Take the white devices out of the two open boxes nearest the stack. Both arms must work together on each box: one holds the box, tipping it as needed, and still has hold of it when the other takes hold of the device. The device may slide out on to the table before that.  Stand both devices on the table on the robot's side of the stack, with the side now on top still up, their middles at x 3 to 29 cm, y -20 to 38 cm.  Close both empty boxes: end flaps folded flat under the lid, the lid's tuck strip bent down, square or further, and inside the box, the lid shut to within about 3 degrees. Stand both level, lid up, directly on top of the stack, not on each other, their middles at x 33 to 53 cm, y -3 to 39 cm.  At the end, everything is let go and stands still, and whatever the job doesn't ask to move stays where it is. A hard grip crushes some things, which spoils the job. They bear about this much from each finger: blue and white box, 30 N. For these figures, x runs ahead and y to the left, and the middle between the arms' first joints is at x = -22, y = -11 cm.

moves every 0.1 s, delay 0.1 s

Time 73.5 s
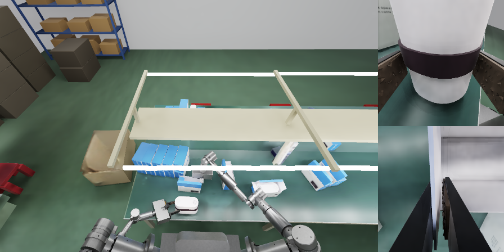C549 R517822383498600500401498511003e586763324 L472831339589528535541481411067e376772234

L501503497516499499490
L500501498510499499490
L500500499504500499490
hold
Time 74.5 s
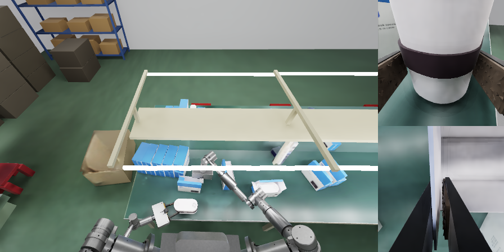C549 R517822383498600500401498511003e586763324 L470833338589518541542500409067e385773230

L455499520500495500490
L449500523500495500490
L446500524500495500490
L446500525500495500490
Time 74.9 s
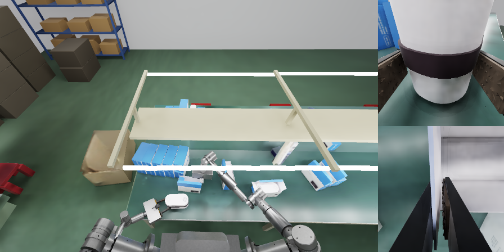C549 R517822383498600500401498511003e586763324 L452833347586518547548499412067e380773233

L446499525500495500490
L445499525501494500490
L445499525501494500490
L446499525500495500490
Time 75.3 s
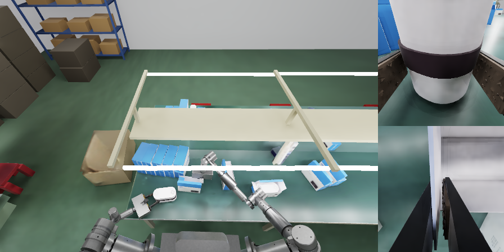C549 R517822383498600500401498511003e586763324 L428833358582517554555500417067e373774239

L446499525500495500490
L446499525500495501490
L446498525500495501490
L450499524500495500490
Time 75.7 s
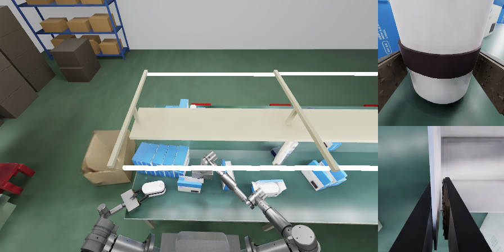C549 R517822383498600500401498511003e586763324 L405834369578518560561500421067e367774247

L453502522500495500490
L471507514
L489512507
L496509503
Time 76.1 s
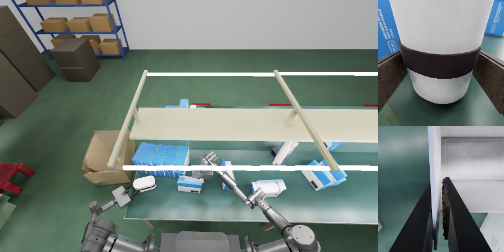C549 R517822383498600500401498511003e586763324 L388836377574519565566500425067e362774255

L500504501
hold
hold
hold
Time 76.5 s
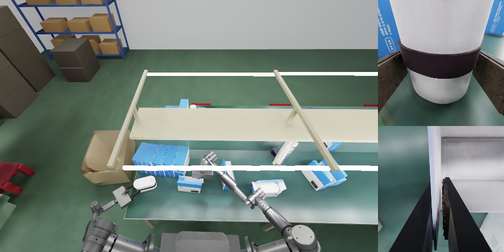C549 R517822383498600500401498511003e586763324 L389837377574518565566499425067e362775258

hold
R500501500500500500522 L500501500500500500514
R500500500500500500522 L499500500500500500511
R500500499500500500507 L499500500
hold
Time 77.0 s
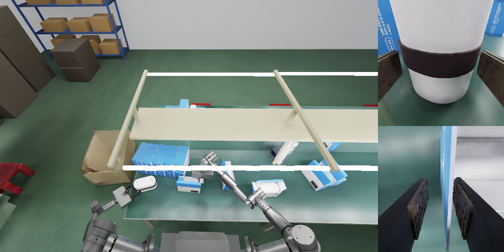C549 R518822383498600500401498511025e587763324 L389837377574518565566499425078e362775258

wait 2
R499500500501500506500 L497499498
R498499500501500512500 L495499495
R497497499501500521500 L494491493
R496494500502500529500 L493482493
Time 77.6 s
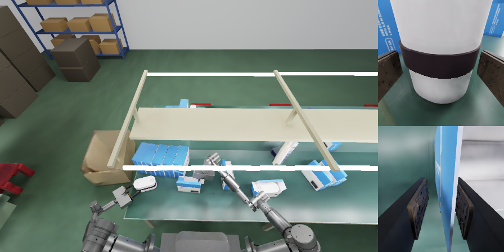C549 R516822382484599501402484510025e591767320 L388836377575517564565500424078e362774257

R501485499501501521500 L494477495
R505477498500501512500 L496473497
R493480500501500514500 L499473497499501501500
R484489502502500517500 L503473498497502502500
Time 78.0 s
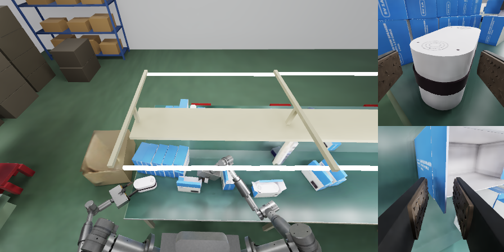C549 R515814383456590504411456510025e601774311 L386825376574517565566500424078e358771251

R483500502501501517500 L518476501488508506500
R484509500501501517500 L530480503479513511500
R490509499501500512500 L534480505478515513500
R495507499500500507500 L535479506478515512500
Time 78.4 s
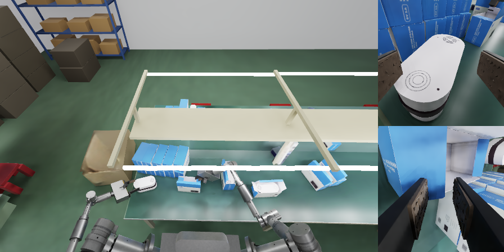C549 R509815383436576507424435508025e603778303 L395815375579539548556487418078e347762253

R501498499501501504500e514501498 L533482507479510508500
R508492497502502502500e521501499 L532484508481506503500
R519483497504504501500 L530491507483498496500
R527476495506506501500 L529497505484490490500
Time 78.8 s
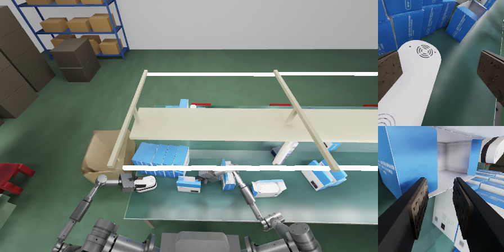C549 R510812383431572511429430507025e608780299 L409808378580556523548465419078e335753270

R525473494511510499500 L528499505484486487500
R520472494515515498500 L527501505485484486500
R511472493522521495500 L526501505486484486500
R501470492527525492500e493511445 L527502505485483485500
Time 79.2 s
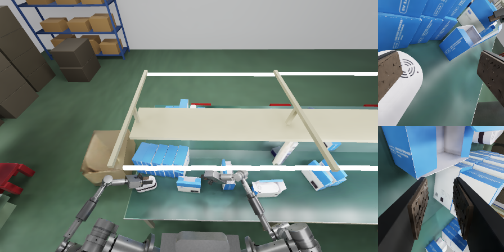C549 R520800381438569538428431508025e614784285 L421808380584547528554439442078e339757271

R487477491514522506500e484507448 L527502505485483485500
R477484491503517521500 L526502504485484485500
R472492492494513530500 L526501505485484486500
R469496492489510536500 L526502505485483486500
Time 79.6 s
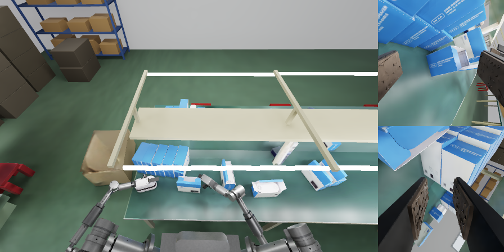C549 R513791378445552566444419517025e607786263 L433808382584537540549417474078e345763266

R469496494488510536500 L527501504485483485500
R471496494489510534500 L526502504485484485500
R480498495493507525500e498498487 L527502505485484486500
R487499496495503515500e504500497 L527502504485483486500
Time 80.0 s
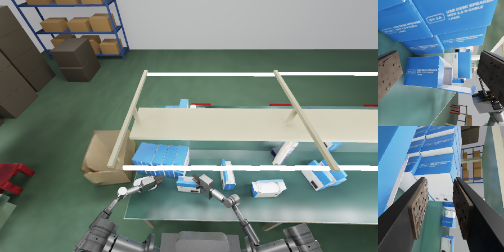C549 R500789376434530569494406535025e601785250 L444808384579530553531405507078e350767262

R494500499498501507500 L525502504487484487500
L523502504487485487500
L517501503491490491500
L511500502496494496500
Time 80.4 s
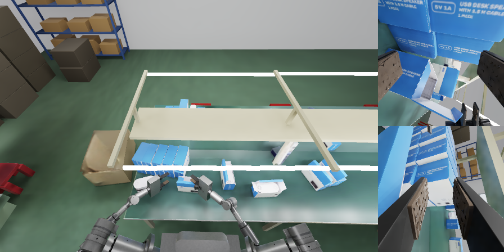C549 R498789376432525570505407537025e602785250 L455810386571528564508406532078e353768261

L505500501497497497500
hold
hold
hold
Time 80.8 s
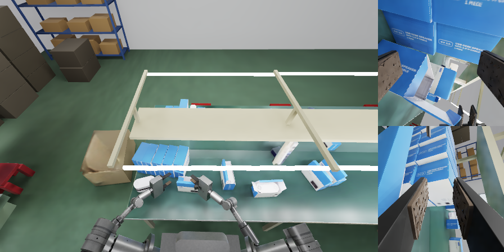C549 R498789376432525570505407537025e602785250 L458810385570528566504407537078e360772257

hold
R500502500
R499505500
R498511500
R498515500
